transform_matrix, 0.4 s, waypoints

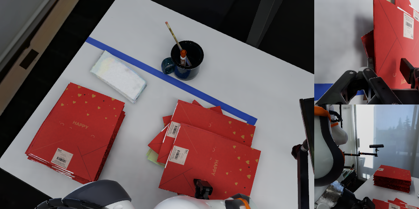R 326 -257 66, 72 18 -67, 69 -12 71, 47. Camera 50 -183 1251, 40 5 -91, 12 -99 0
matrix: -0.048 0.689 0.723 0.326 0.976 -0.122 0.182 -0.257 0.214 0.714 -0.667 0.066; gripper: 0.047

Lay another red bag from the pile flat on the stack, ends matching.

matrix: -0.045 0.700 0.712 0.329 0.981 -0.103 0.163 -0.260 0.188 0.706 -0.683 0.054; gripper: 0.000
